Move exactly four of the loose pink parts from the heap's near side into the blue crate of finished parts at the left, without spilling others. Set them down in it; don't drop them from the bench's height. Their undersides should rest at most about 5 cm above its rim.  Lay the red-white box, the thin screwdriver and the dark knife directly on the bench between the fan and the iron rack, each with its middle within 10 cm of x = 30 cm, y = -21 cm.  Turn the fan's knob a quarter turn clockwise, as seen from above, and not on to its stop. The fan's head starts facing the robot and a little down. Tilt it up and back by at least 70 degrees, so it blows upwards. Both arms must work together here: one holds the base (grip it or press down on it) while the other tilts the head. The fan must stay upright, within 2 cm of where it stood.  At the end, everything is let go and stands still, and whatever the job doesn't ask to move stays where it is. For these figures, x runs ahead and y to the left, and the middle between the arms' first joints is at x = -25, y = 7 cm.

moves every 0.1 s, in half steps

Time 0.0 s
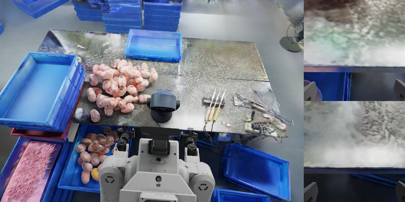C560 R583822362509560579600496492089e568806212 L459822370506560580600498494089e451806219

R500480502504488500500
R498464502508474499500
R505436514516456497500
R510426521518448495500
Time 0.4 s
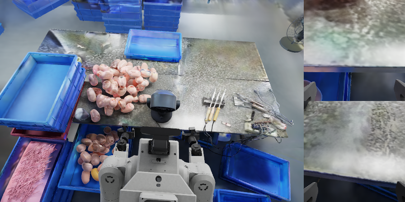C560 R583814363495555584599496509089e581805212 L459822370506560580600498494089e451806219

R520422555520440499500e691482557
R532414588522436500500e704486602
R551420627520438503500e703492650
R570420659520440503500e700492688
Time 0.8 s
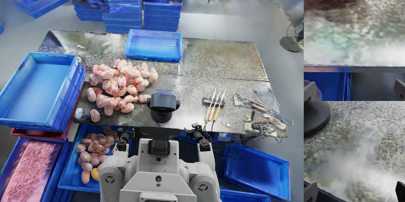C560 R585806372471548583594496535089e604803221 L459822370506560580600498494089e451806219

R591422680518440503500e700476714
R599428675514444503500e684464711
R597434653512452501500e654458685
R609438645508452499494e647440680
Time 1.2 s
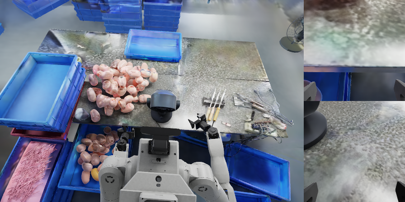C560 R593800390452543577584495555088e623802242 L459822370506560580600498494089e451806219

R605444621506460498494e625438653
R606452609504460498500e613430646
R601458593502464498500e595432628
R606466579498464494494e587424618
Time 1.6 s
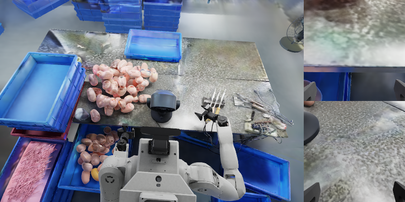C560 R605796404437542566570494571082e638794261 L459822370506560580600498494089e451806219

R603474561497468492494e575426601
R600478551495470492500e563430594
R601478545495472492500e552434588
R591482534495472490492e542438583
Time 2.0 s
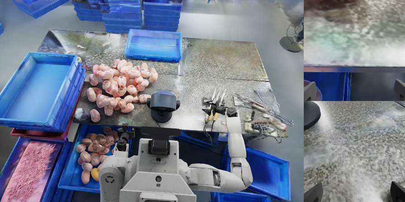C560 R619795411428547551555494583076e647784276 L459822370506560580600498494089e451806219

R592484523493472486492e537438576
R573484517495482488495e526452554
R606482518491470481500e526438582
R631486503485458465493
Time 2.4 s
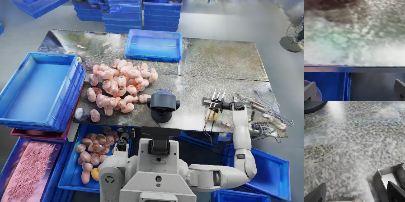C560 R631794413425555537541495591068e652775287 L459822370506560580600498494089e451806219

R664488490478446451493e528400616
R692484470475440436489e536382608
R723478450470434420493e549350595
R745476426469432404489e563326566
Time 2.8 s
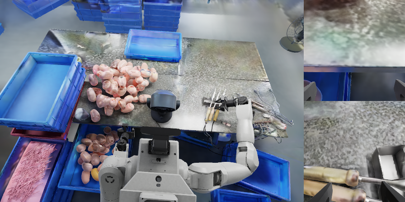C560 R641796412429568520523495597054e655767296 L459822370506560580600498494089e451806219

R770472402466430390494e569312539
R792470377465430374491e574312503
R812466353464432362494e578316466
R819462337466436356492e579324432
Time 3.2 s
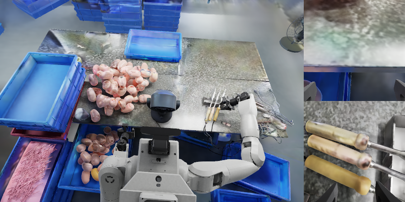C560 R654798408449586505504497600042e660755299 L459822370506560580600498494089e451806219

R824460322467440350500e577334402
R802468326470448362495e567354393
R767474338475458377500e556380392
R707474371482470411500e540412409
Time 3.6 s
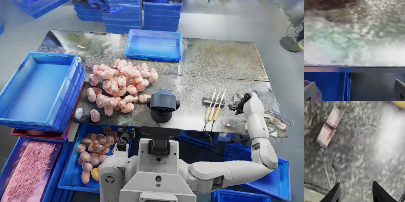C560 R683797393499600491485509599037e666741292 L459822370506560580600498494089e451806219

R636476410486482445500e525442436
R563482453492494476500e512470467
R512492493
R492498507
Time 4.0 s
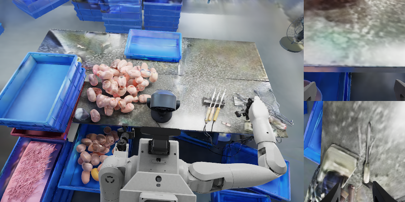C560 R697795383517597485483518597037e669734284 L459822370506560580600498494089e451806219

R496500504
hold
hold
hold
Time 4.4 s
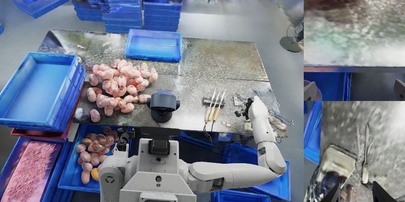C560 R696795383517597486483517597037e669734284 L459822370506560580600498494089e451806219

hold
hold
hold
hold
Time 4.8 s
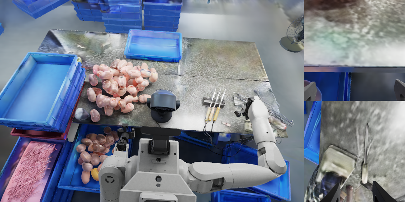C560 R696795383517598486483517597037e669734285 L459822370506560580600498494089e451806219

hold
hold
hold
hold
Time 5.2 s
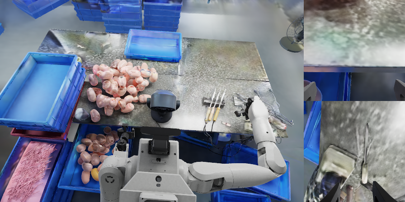C560 R696795383517598486483517597037e669734285 L459822370506560580600498494089e451806219

hold
hold
hold
hold
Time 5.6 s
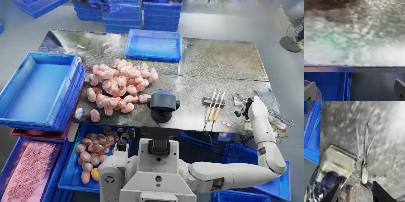C560 R696795383517598486483517597037e669734285 L459822370506560580600498494089e451806219

hold
hold
hold
hold
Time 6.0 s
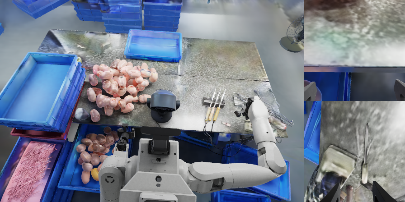C560 R696795383517598486483517597037e669734285 L459822370506560580600498494089e451806219

hold
hold
hold
hold
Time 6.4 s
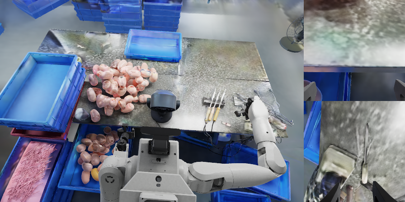C560 R696795383517598486483517597037e669734285 L459822370506560580600498494089e451806219

hold
hold
hold
hold
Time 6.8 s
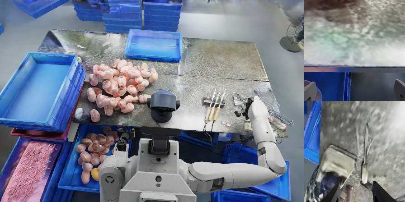C560 R696795383517598486483517597037e669734285 L459822370506560580600498494089e451806219

hold
hold
hold
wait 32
R496530502508498501500
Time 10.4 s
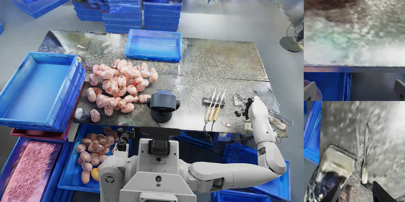C560 R696795384517598488482515597037e669734284 L459822370506560580600498494089e451806219

R492558505514498503500
R492592499518498503500
R495620486516500503500
R499604484508500501500
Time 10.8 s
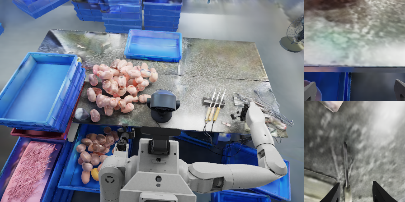C560 R693812386513599502480500598037e669735281 L459822370506560580600498494089e451806219

R503580486
R504542494
R498514504
hold
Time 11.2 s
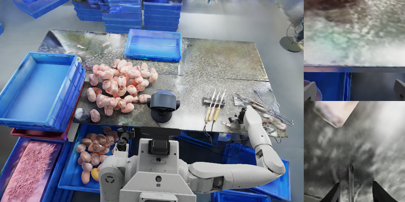C560 R694820385513599501480502598037e669738281 L459822370506560580600498494089e451806219

hold
hold
hold
R504504500
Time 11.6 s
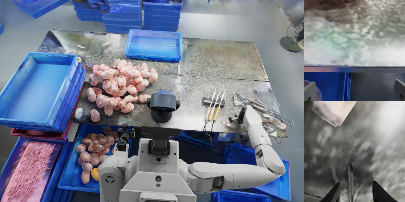C560 R694820385513599501480502598037e669738281 L459822370506560580600498494089e451806219

R506510500
R508512499
R508514499
R504516500
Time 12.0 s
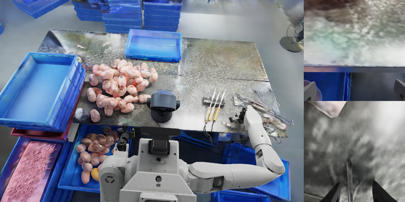C560 R695821386514599502481501598037e669738282 L459822370506560580600498494089e451806219

R502516500
R504518500
R506520498
R500500500
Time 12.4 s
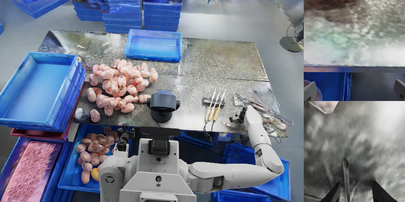C560 R696821386513599502480500598036e669739282 L459822370506560580600498494089e451806219

R500500500
hold
R500504498
R500506498
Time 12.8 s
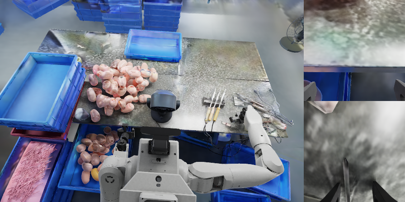C560 R696821386513599502480500598036e669739283 L459822370506560580600498494089e451806219

R500508498
R500508498500500500463
R500506498500500500463
R500504498500500500477
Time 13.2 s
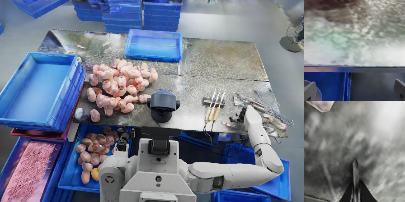C560 R696821387514599503480500598008e669739283 L459822370506560580600498494089e451806219

R500504496500500500492
R500504496498500500492
R500504496498500500492
R500504498
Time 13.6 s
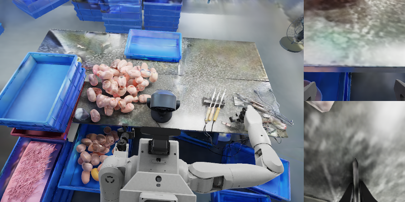C560 R696821387514599503480500598008e669739283 L459822370506560580600498494089e451806219

R500504498
R500504498
R500504498
hold
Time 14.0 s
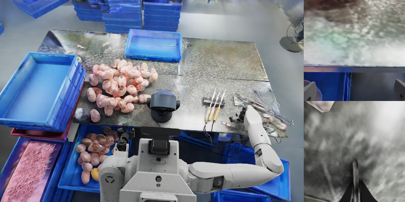C560 R696821387514599503480500598008e669739283 L459822370506560580600498494089e451806219

hold
hold
hold
hold
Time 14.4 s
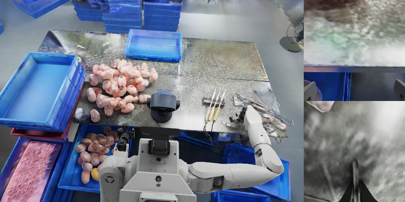C560 R696821387514599503480500598008e669739283 L459822370506560580600498494089e451806219

hold
hold
hold
hold
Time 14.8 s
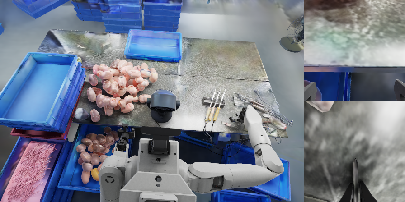C560 R696821387514599503480500598008e669739283 L459822370506560580600498494089e451806219

hold
hold
hold
hold
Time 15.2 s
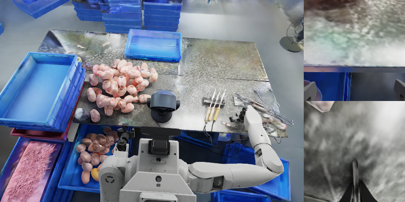C560 R696821387514599503480500598008e669739283 L459822370506560580600498494089e451806219

hold
hold
hold
hold
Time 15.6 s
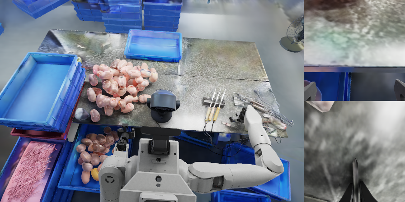C560 R696821387514599503480500598008e669739283 L459822370506560580600498494089e451806219

hold
hold
hold
hold
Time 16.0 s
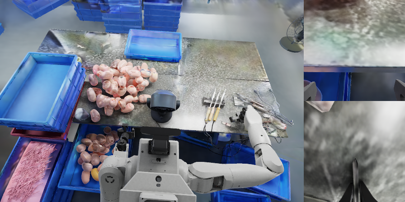C560 R696821387514599503480500598008e669739283 L459822370506560580600498494089e451806219

hold
hold
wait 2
R500476498
R498450498
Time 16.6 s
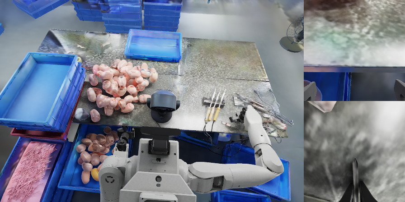C560 R696821386514599501480502598008e669738282 L459822370506560580600498494089e451806219

R490406503
R483372513506502502492
R456360531510506501492
R432376535508508499492
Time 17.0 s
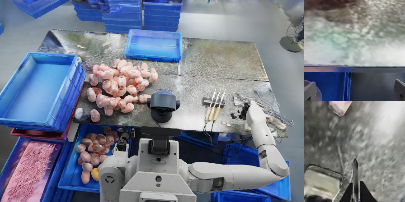C560 R690801386514599500483502599008e670733280 L459822370506560580600498494089e451806219

R393424542506506502492
R363460550508506503492
R351480553508506505492
R351488551506506504492
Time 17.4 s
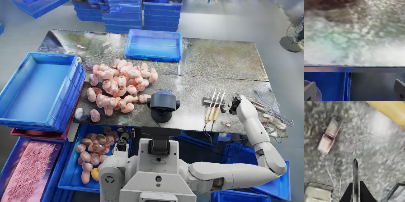C560 R666795394512599502490499599008e669735285 L459822370506560580600498494089e451806219

R355490550504508504492
R356486554506508502492
R354486555504508502492
R353484553504508502492e462550581
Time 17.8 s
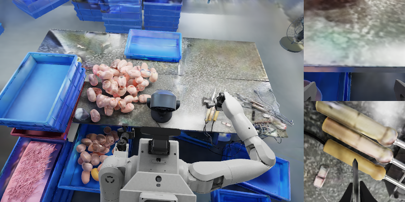C560 R639795402513599501498499600008e664744298 L459822370506560580600498494089e451806219

R353486553504506502492
R351490551502506502492
R353484553502508502492
R354484555502510500492e447500602
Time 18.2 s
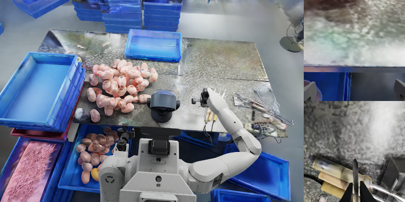C560 R612796409513599499504500600008e654752314 L459822370506560580600498494089e451806219

R361506552502508500492e447494598
R369520553500512498492e441496596
R395546550502510500492
R415574538
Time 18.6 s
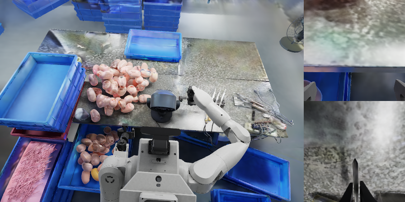C560 R590804417513599498510500599008e644754329 L459822370506560580600498494089e451806219

R457580517e474522522
R490578499e490510505
R504542500
R505512516504504502492
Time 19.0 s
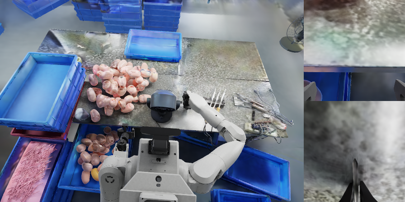C560 R587820416514599496510502599008e641758330 L459822370506560580600498494089e451806219

R501502514
R498508506
R496502504e504486506
R498498504e504484506
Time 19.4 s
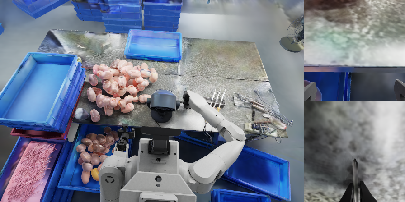C560 R587821418514599497511501599008e641758331 L459822370506560580600498494089e451806219

R498494504
R500494504
R500492504
R500492504
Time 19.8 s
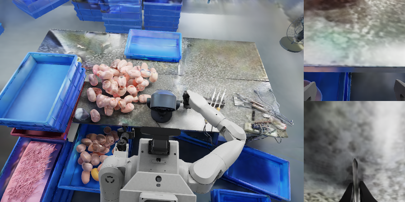C560 R587821418514599497511501599008e641757331 L459822370506560580600498494089e451806219

R500494504
R500496502
R500496502
R500496502
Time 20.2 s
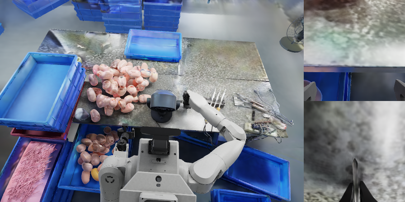C560 R587821418514599498511501599008e641757331 L459822370506560580600498494089e451806219

hold
hold
hold
hold
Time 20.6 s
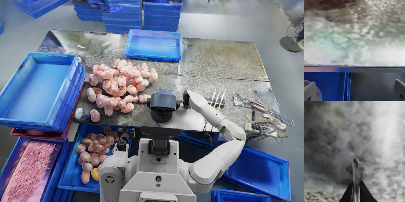C560 R587821418513599498511501599008e641757331 L459822370506560580600498494089e451806219

hold
hold
hold
hold
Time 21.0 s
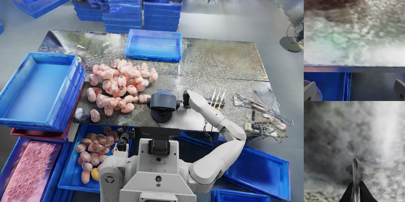C560 R587821418513599498511501599008e641757331 L459822370506560580600498494089e451806219

hold
hold
hold
hold
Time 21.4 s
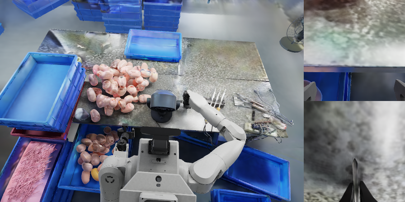C560 R587821418513599498511501599008e641757331 L459822370506560580600498494089e451806219

hold
hold
hold
hold
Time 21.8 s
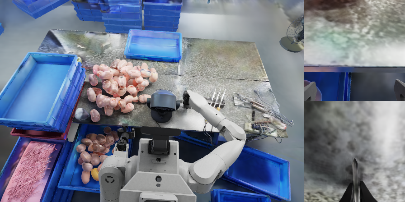C560 R587821418513599498511501599008e641757331 L459822370506560580600498494089e451806219

hold
hold
hold
hold
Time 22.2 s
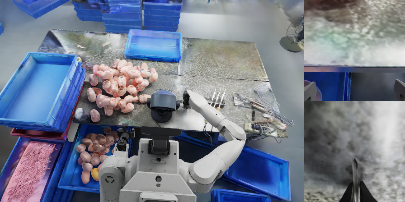C560 R587821418513599498511501599008e641757331 L459822370506560580600498494089e451806219

hold
hold
hold
hold
